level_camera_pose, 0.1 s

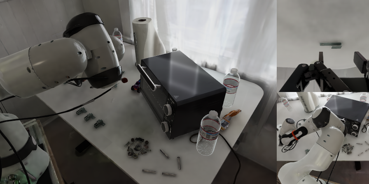R -496 610 940, -61 73 31, -46 0 -89, 60. Camera 647, -5 62 78, 100 9 0
R376653485439573531454500411060

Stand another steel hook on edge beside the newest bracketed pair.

R376655485439573532454500411060
